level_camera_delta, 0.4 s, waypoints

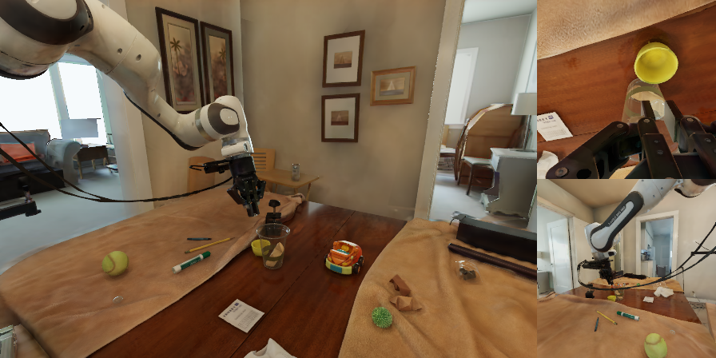R -48 305 733, 23 94 -27, 74 1 67, 17. Camera 445, 0 27 96, 100 1 0

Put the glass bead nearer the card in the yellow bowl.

R515560501495500494483
